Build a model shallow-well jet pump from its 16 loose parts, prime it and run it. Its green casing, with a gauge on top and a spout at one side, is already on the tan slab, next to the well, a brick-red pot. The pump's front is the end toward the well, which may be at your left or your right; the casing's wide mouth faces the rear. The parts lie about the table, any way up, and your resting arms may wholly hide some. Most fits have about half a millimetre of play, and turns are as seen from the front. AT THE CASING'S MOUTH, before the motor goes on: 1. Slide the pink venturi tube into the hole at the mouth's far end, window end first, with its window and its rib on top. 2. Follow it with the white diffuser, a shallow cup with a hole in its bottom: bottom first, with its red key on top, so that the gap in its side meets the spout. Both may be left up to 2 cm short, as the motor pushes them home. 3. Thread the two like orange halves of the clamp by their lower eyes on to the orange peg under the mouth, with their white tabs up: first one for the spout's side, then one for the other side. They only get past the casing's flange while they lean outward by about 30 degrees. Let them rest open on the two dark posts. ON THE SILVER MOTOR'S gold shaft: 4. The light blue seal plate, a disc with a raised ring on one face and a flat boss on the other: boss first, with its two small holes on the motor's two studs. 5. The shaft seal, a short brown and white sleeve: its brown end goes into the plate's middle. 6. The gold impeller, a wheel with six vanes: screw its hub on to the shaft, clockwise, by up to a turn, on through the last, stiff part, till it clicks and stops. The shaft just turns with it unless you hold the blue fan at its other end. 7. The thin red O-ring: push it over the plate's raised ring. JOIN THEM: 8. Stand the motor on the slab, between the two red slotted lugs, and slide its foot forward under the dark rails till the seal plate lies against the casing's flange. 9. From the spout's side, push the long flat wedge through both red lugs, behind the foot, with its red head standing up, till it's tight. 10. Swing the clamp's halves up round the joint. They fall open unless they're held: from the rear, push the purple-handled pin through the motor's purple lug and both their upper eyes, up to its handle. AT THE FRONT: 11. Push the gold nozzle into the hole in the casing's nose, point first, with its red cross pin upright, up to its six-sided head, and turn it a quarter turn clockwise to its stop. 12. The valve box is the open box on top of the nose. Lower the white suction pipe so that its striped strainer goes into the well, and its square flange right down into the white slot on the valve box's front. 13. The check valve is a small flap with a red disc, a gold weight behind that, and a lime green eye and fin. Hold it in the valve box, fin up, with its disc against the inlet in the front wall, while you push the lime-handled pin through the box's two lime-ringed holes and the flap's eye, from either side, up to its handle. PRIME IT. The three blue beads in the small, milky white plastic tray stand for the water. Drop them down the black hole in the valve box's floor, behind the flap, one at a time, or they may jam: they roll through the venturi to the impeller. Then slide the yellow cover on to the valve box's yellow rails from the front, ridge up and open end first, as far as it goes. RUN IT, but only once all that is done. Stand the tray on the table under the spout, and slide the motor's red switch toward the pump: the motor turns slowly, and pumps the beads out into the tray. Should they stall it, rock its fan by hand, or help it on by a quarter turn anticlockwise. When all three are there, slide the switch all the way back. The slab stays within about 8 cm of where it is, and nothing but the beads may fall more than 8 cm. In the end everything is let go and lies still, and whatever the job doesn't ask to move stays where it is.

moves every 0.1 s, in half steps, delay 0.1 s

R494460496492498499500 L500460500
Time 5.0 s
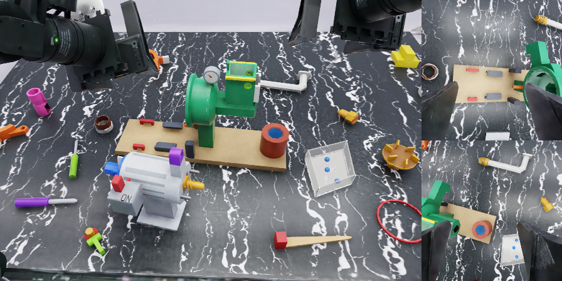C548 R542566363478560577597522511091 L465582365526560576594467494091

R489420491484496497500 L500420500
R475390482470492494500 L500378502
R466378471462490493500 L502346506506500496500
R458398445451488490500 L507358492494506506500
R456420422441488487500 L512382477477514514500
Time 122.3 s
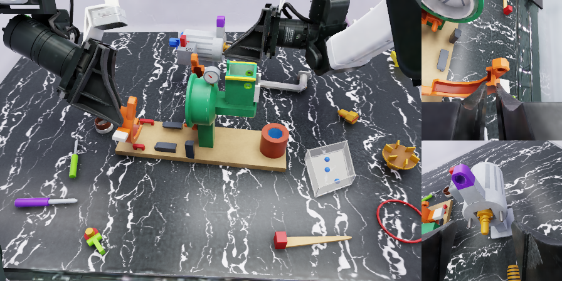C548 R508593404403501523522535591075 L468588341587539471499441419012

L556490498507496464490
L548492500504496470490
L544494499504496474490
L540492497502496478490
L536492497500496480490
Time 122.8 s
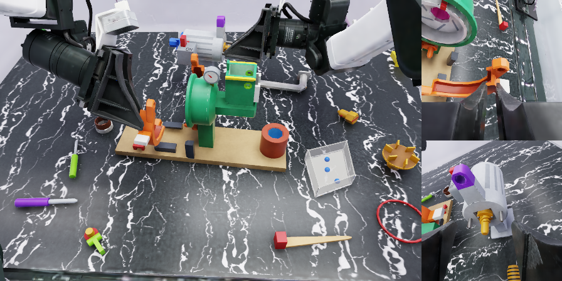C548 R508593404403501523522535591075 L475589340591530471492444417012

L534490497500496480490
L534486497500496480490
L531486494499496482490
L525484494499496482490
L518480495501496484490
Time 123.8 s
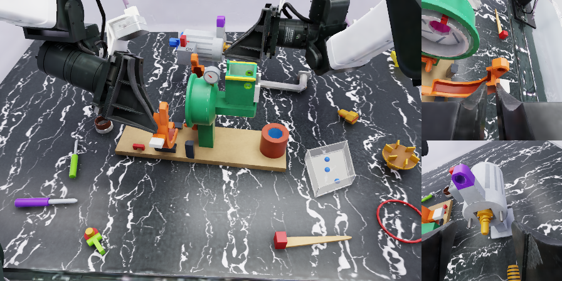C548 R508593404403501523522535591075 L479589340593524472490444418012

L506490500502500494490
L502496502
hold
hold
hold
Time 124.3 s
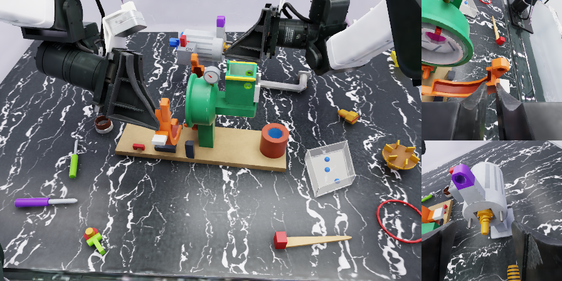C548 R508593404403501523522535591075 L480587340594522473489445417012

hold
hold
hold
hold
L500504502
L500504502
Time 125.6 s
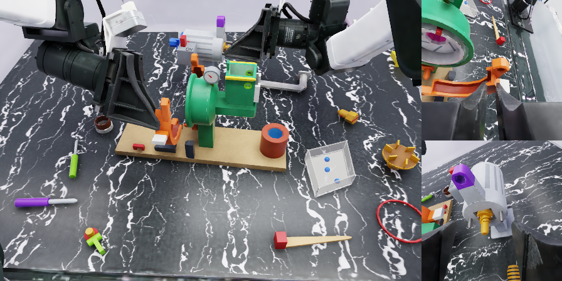C548 R508593404403501523522535591075 L480587340594521473488445417012

hold
hold
L504502498
L508502497500500500490
L512502495
L515502493
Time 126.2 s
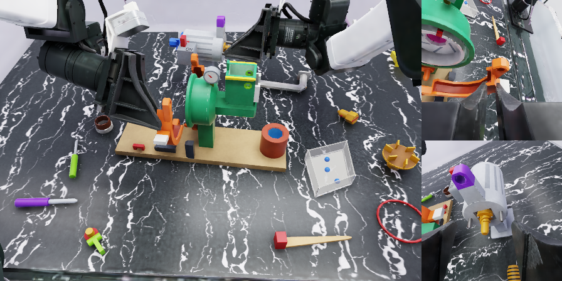C548 R508593404403501523522535591075 L481588340594522472488445418012

L511500493
L505496492
L500492496
L498490494
L498490494
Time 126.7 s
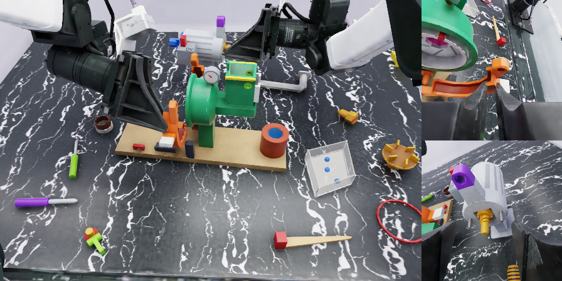C548 R508593404403501523522535591075 L483589340593522472489443418012

L499490492504498496490
L498490494
L498492496
L500494500
hold
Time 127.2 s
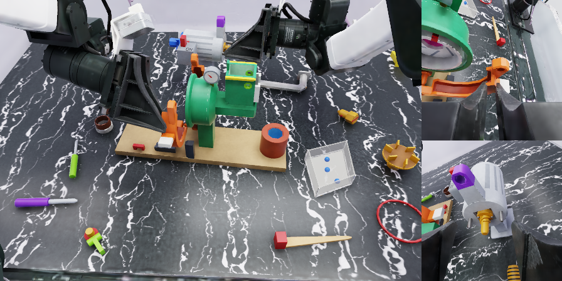C548 R508593404403501523522535591075 L483588339594522472489445417012

hold
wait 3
L504498500
L508498501
L510498501
L512498499
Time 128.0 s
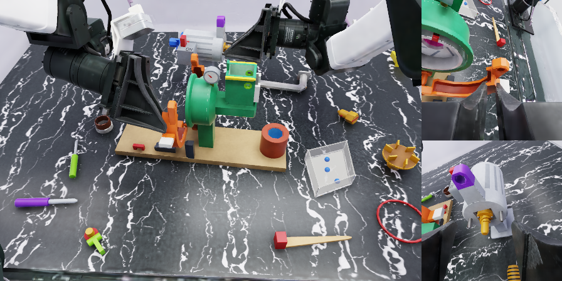C548 R508593404403501523522535591075 L483588339594522473489444418012

L516496497
L520494496
L520494498
L524494498
L528496496
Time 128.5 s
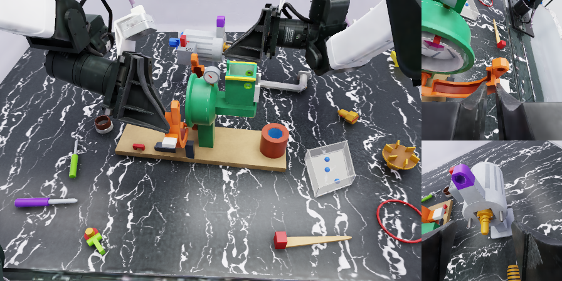C548 R508593404403501523522535591075 L484588339594522474491443418012

L531496494504504500490
L524498496506504498490
L518498495504504498490
L514498497504504500490
L510500499
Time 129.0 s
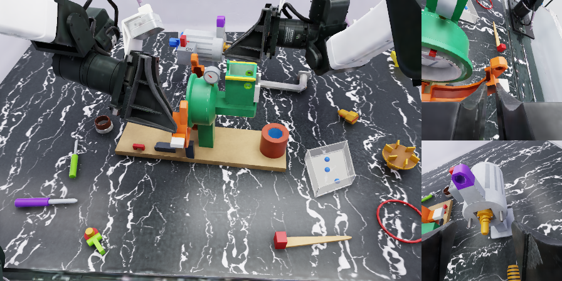C548 R508593404403501523522535591075 L487588339594521474490444418012

L506500498
L506500498
L506500498
L506502498
hold
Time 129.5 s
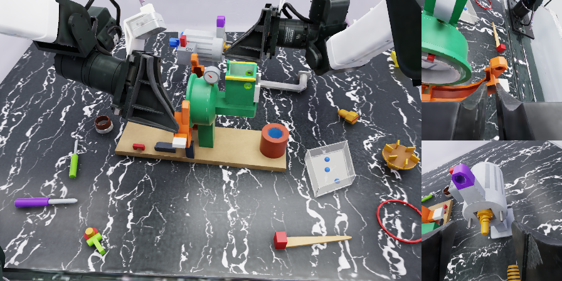C548 R508593404403501523522535591075 L488588338594522473489445417012

hold
hold
hold
L492500503498502498490
L488500505498506494490
L485498507497510490490
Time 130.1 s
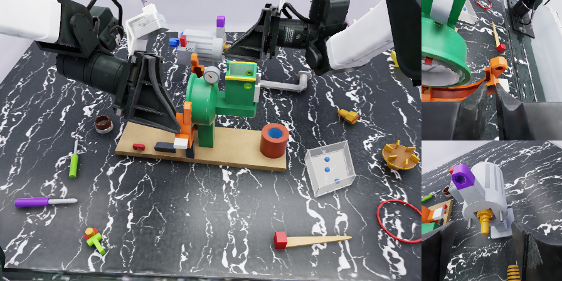C548 R508593404403501523522535591075 L488588338593522472488446417012

L483496507495510486490
L484498501497508486490
L486502497503506486490
L492504493507504491490
L500504494507502492490
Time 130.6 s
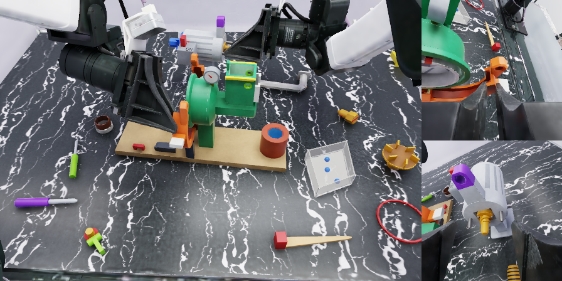C548 R508593404403501523522535591075 L487588338592517465479447418012

L504504494506500494490
L504506496506498494490
L504506494510498495490
L506506494510500497490
L504504496508500497490
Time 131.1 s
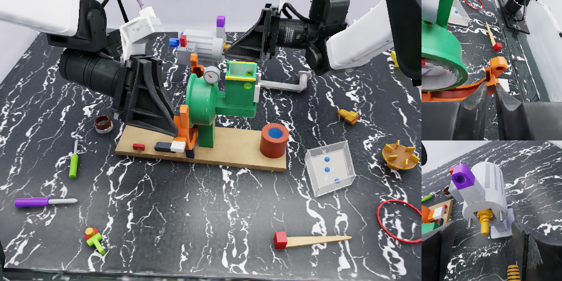C548 R508593404403501523522535591075 L487589337593516466478451416012

L504502498
L504502498
L502502496
L502502496
L502502496
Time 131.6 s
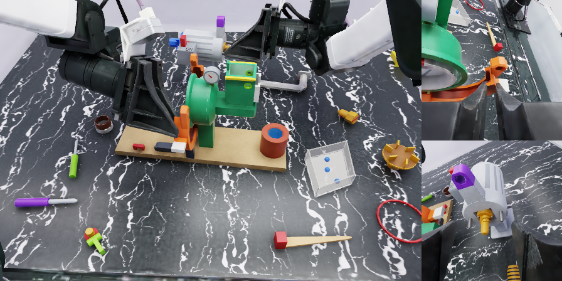C548 R508593404403501523522535591075 L488589337593516467478451416012

L502502496
hold
hold
hold
hold
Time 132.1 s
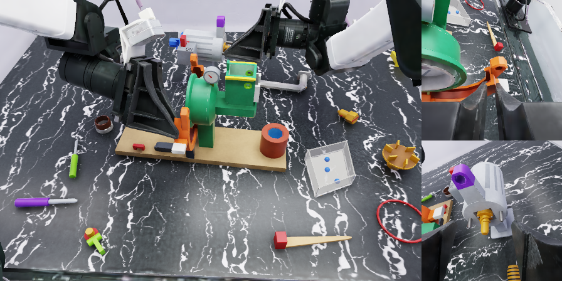C548 R508593404403501523522535591075 L488589337593516467478452415012

hold
hold
L500502498504500498490
L500504496506500498490
L498508494510502497490
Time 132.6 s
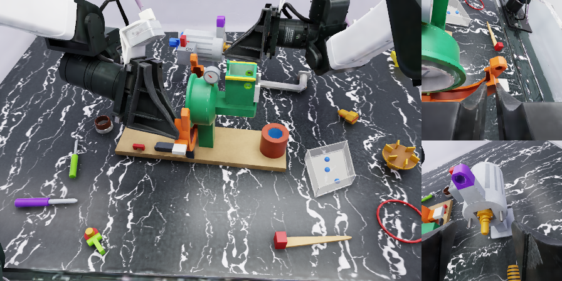C548 R508593404403501523522535591075 L488589336593516467477453415012

L500508494512502497490
L500506496508502499514
L500504498506500500514
L500502500502500500513
L494500504
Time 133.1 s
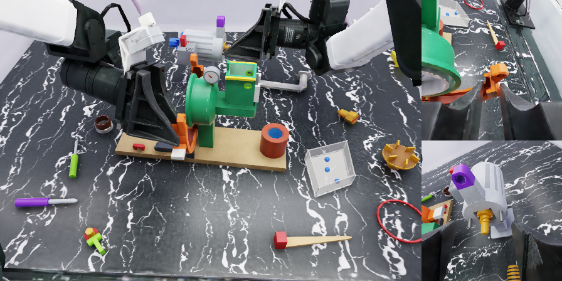C548 R508593404403501523522535591075 L489591335592516465474460412024

L491498507
L491498507
L494498504
L479494510
L467492513
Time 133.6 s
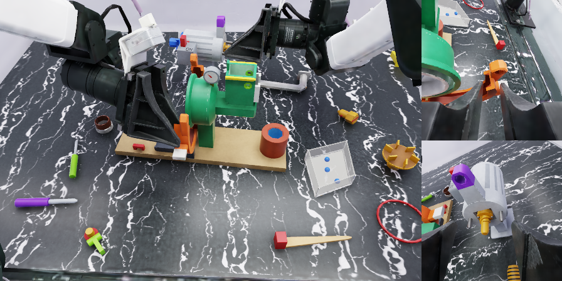C548 R508593404403501523522535591075 L489591335593516466474460412024

L463492517
L471502512496500504500
L474510500494502506500
L478510496494504506500
L478510502496504506500
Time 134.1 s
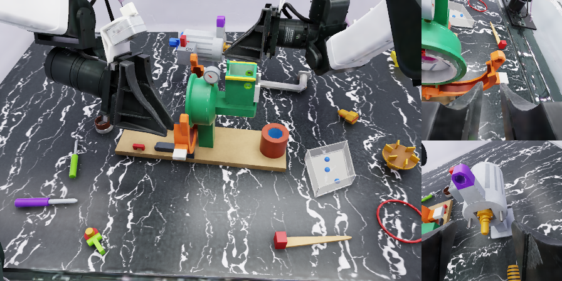C548 R508593404403501523522535591075 L483587338594515469476462411024

L476514504495504508500
L476516502493504508500
L476514500495506510500
L480516500495506510500
L484518497495508510500
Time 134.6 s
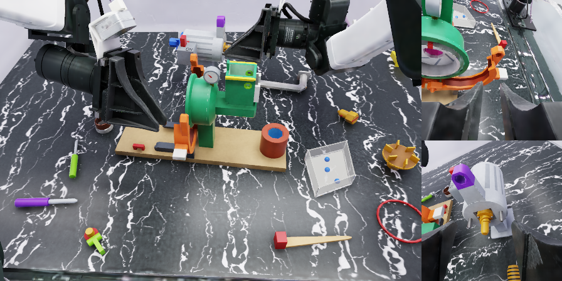C548 R508593404403501523522535591075 L480586340595514470477462410024

L488518495493508509500
L490520495493508509500
L492520495493506509500
L492520495493506509500
L492518497495506508500
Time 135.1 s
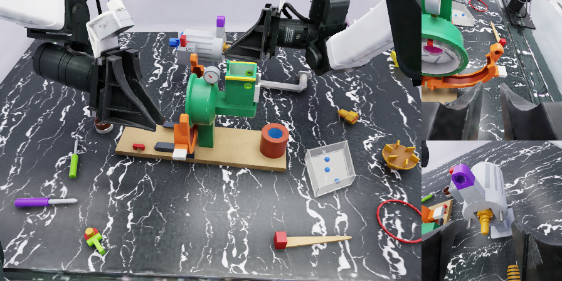C548 R508593404403501523522535591075 L479587339594515469477461411024

L494514498496504506500
L496506498
hold
hold
hold
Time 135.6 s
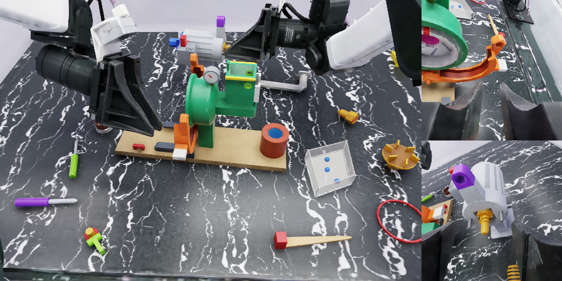C548 R508593404403501523522535591075 L478589339593517467476458412024

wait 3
R524504482500500494500
R545508461499500488500
R565512443497498482500
R562490453503498484500
R568468455509496483500
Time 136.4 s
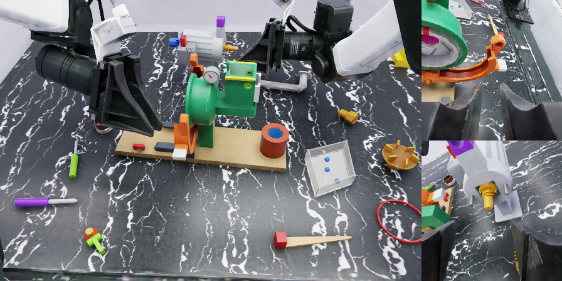C548 R514599398403509523525539589075 L478589339593517467476458412024

R568470449510494479500
R574488432504494474500
R559494440502494478500
R561500435500494478506
R562506429496492476506
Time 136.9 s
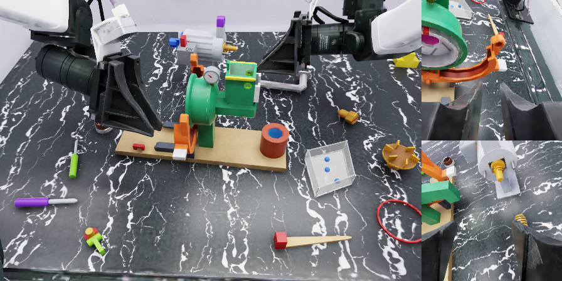C548 R525595392405519524529531591076 L478589339593517467476458412024

R573512417492492473500
R562504429494492477500
R564498429496494476500
R564496429498494474500
R572490425498494470500
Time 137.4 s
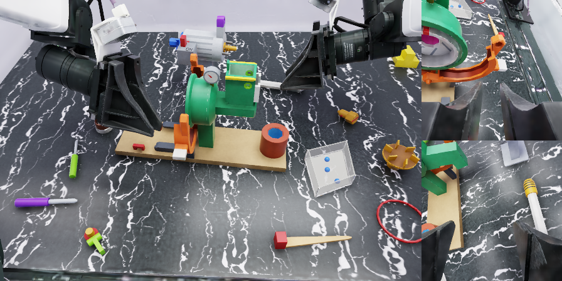C548 R537600381408535519531532590081 L478589339593517467476458412024

R561480443502494476500
R563478443502494474500
R565480439502492472500
R574482430501492468500
R561478443502494474500
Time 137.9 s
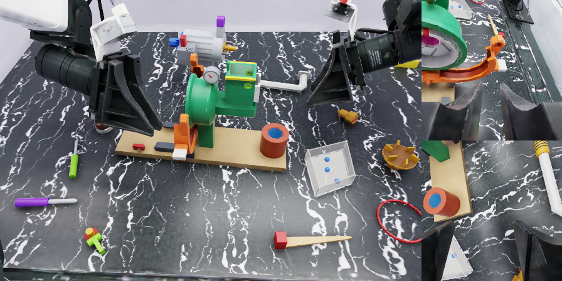C548 R549601371415550516534528590081 L478589339593517467476459412024

R563478441502494472505
R563480437500494470505
R574486428497494466500
R559486438496496474500
R560492432494494473500
